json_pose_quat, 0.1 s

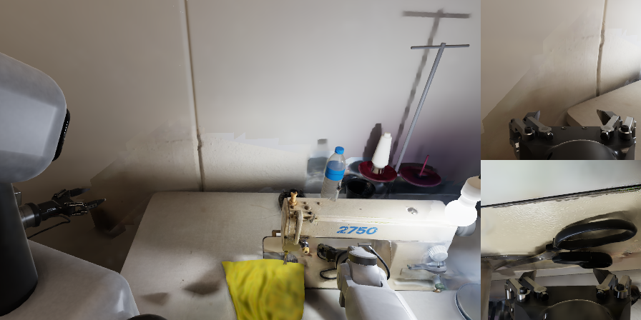R 579 -446 9, 79 14 -59, -18 98 0, 88. L 417 316 133, 92 -28 -28, -28 -96 3, 88. Camera -107 -373 779, 77 28 -57, 34 -94 0
{"right": {"position": [0.579, -0.446, 0.009], "rotation": [0.449, -0.079, 0.889, 0.041], "gripper": 0.088}, "left": {"position": [0.417, 0.316, 0.133], "rotation": [0.096, 0.793, -0.106, 0.592], "gripper": 0.088}}

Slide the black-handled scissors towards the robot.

{"right": {"position": [0.580, -0.445, 0.007]}}
